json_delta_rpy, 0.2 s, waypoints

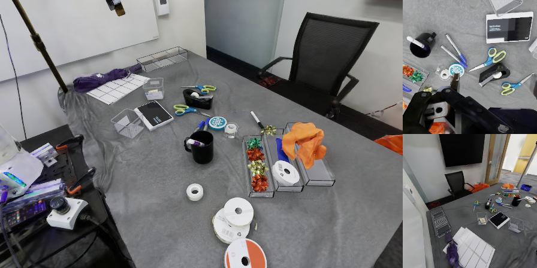R 457 -38 476, 17 -1 -99, 10 99 0, 86. Camera 265 -714 605, 40 62 -67, 81 -59 -6

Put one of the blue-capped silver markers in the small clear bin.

{"arm": {"position": {"x": 21.5, "y": -16.9, "z": -41.4}, "rotation": {"roll": -0.1, "pitch": 0.8, "yaw": 3.3}, "grip": 0.50}}
